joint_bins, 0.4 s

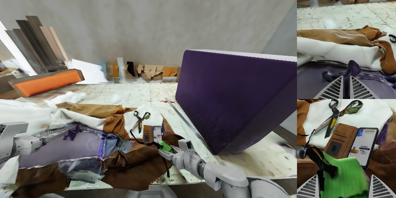R joints -104 -40 5 -155 51 -44 -16, 328 -90 135, 62 43 -66, 38 -90 -23, 85. L joints 125 32 -73 -130 -56 33 -32, 354 514 286, 80 -15 -58, -18 -98 0, 8. Base. Camera 57 24 711, 83 0 -55, 0 -100 0

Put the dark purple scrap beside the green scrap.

85 128 160 130 115 155 154 169 128 122 132 113 126 129 135 5 128 128 128
